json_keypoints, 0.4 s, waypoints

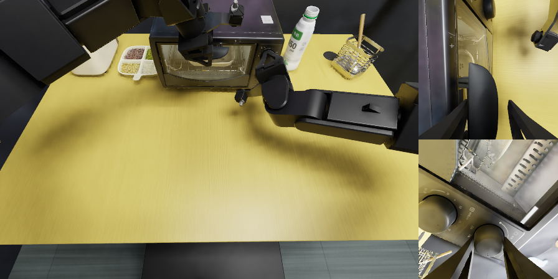R 654 -140 146, 100 0 2, -1 54 84, 35. L 638 26 172, 28 -35 -90, -95 2 -31, 49. Base. Camera 217 25 470, 50 -1 -87, 0 -100 1
{"right": {"points": [534.1, -139.8, 143.7, 654.5, -154.9, 122.2, 653.8, -125.2, 168.9]}, "left": {"points": [604.9, 67.4, 279.8, 605.8, 26.7, 161.8, 671.1, 25.0, 182.8]}, "base": [0.0, 0.0, 0.000]}

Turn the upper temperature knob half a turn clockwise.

{"right": {"points": [533.0, -139.4, 145.0, 653.3, -133.2, 122.9, 652.7, -147.7, 169.7]}, "left": {"points": [604.9, 67.5, 279.8, 605.0, 26.7, 161.5, 671.9, 25.0, 183.1]}, "base": [0.1, 0.0, 0.003]}
